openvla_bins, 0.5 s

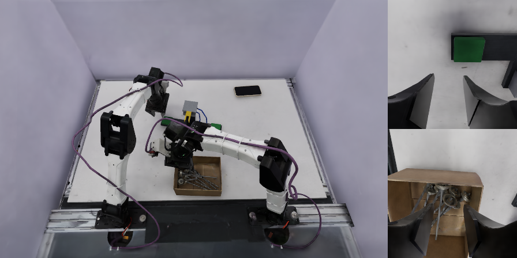R -52 138 867, -40 51 77, -2 -84 54, 45. L -172 -74 1040, 5 27 96, 98 15 -9, 44. Camera 926, 0 -53 -85

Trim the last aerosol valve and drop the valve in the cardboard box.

144 99 83 131 145 160 120 128 128 128 128 128 128 122
